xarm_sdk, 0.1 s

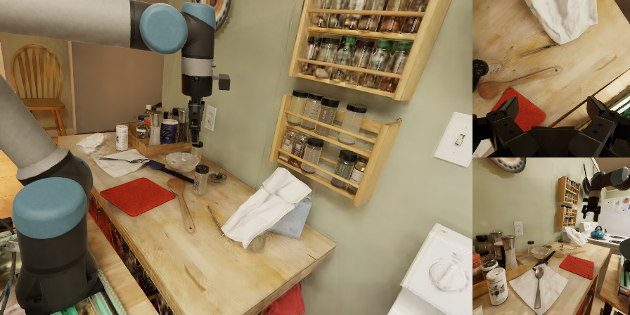R 334 10 302, 8 -3 -100, -63 -77 -2, 85. Camera -90 -532 534, 69 62 -38, 71 -68 17
arm.set_servo_cartesian([334.1, 9.9, 301.6, -178.7, -4.7, -39.4])
arm.set_gripper_position(849)

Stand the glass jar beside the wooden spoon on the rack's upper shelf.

arm.set_servo_cartesian([354.7, 43.9, 264.4, -175.1, -17.5, -31.6])
